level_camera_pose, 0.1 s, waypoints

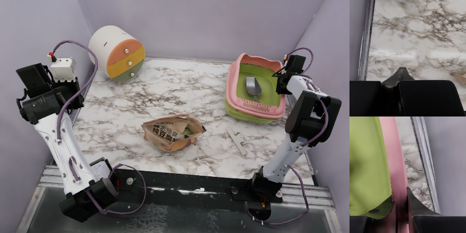R 546 717 610, 44 71 55, 89 -30 -33, 9. L -329 543 423, -1 58 81, 100 -2 2, 0. Camera 827, 1 84 54, 100 -1 0
R636679403544571555589470467009 L418636356499558581600498502000

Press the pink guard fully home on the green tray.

R638674405546564561589470465000 L418636356499558581600498503000
